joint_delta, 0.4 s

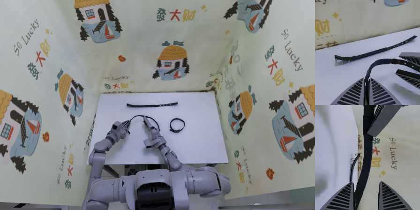R joints -74 -38 -59 -117 -63 -36 -10, 499 41 78, 90 44 -7, 10 -3 99, 46. L joints 94 22 -10 -148 -12 64 -27, 482 158 100, 74 -41 -54, -49 -87 0, 6. Camera -81 -15 1272, 51 -3 -86, -8 -100 -1

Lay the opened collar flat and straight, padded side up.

R531597477572458443525502 L500500500500500500500496
